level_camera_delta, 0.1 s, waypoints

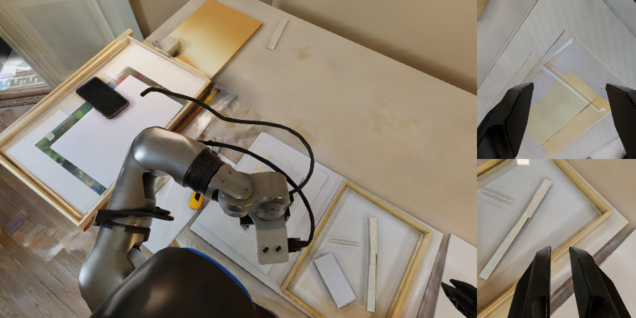R 359 485 -14, -20 72 67, 96 1 28, 14. L 48 535 100, 0 100 -9, -100 0 -8, 57. Camera 606, 0 91 42, 100 0 0

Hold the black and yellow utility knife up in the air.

R500501501500499501502 L442501536519519501501
